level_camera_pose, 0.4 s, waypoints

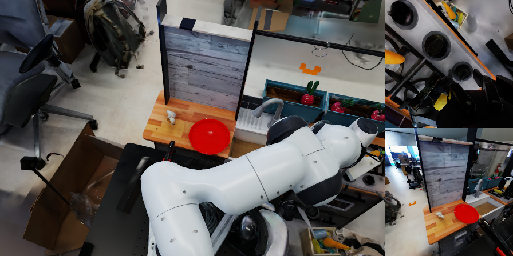R 568 1236 554, 0 100 0, -87 0 -50, 51. Camera 1265, 0 85 52, 100 0 0
R642809388500600500413500450051

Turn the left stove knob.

R642809388500600500413500450006
